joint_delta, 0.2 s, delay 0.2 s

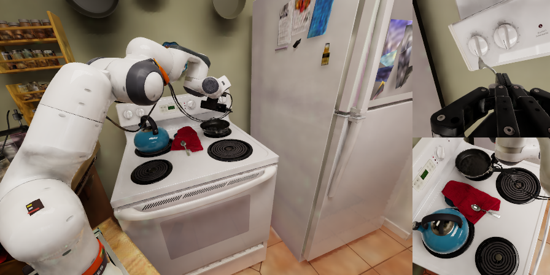R joints 1 36 16 -75 95 166 -95, 884 201 257, 81 51 -28, -45 85 25, 3. Camera 39 -435 462, 67 60 -43, 64 -77 -9

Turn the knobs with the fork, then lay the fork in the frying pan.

R524540497551489519519497
